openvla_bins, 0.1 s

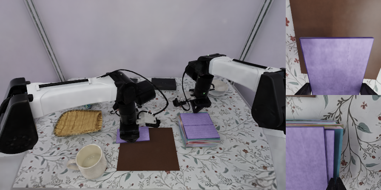R 243 73 685, 1 78 63, -4 -63 78, 0. L -44 151 584, 6 74 67, 6 67 -74, 64. Camera 578, -1 -77 -64

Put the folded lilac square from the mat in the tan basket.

128 128 128 128 128 128 0 118 125 130 128 126 128 183
